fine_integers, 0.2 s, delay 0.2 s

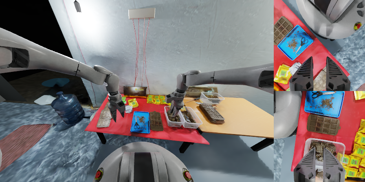R 509 -278 108, 0 0 -100, 100 9 0, 33. L 442 173 141, 0 0 -100, -65 76 0, 58. Base. Camera 39 25 657, 84 1 -55, 1 -100 -1
50926,-27761,10802,-21145,-23214,-18,3278,44159,17326,14109,10940,-29418,-19,5819,0,0,0

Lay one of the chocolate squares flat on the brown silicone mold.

51139,-27616,10445,-21218,-23188,-83,3313,44159,17326,14109,10941,-29419,-20,6027,0,0,0
